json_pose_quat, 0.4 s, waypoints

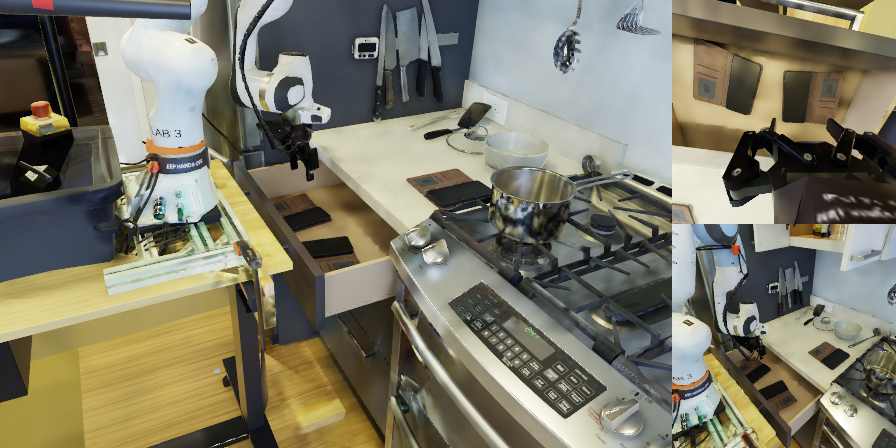R 339 148 -26, 3 0 -100, -16 99 -1, 88. Camera -135 -1142 638, 35 78 -52, 91 -41 0
{"arm": {"position": [0.339, 0.148, -0.026], "rotation": [0.016, -0.080, 0.997, -0.002], "gripper": 0.088}}

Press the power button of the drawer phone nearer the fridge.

{"arm": {"position": [0.346, 0.153, -0.122], "rotation": [0.016, -0.066, 0.998, -0.008]}}
